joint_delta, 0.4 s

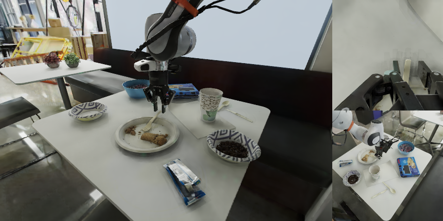R joints -5 53 5 -92 -7 144 -100, 671 2 39, -2 0 -100, -97 -24 2, 34. Camera 268 471 345, 55 -70 -45, -79 -62 0

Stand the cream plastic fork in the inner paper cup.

R500520500511498517500501
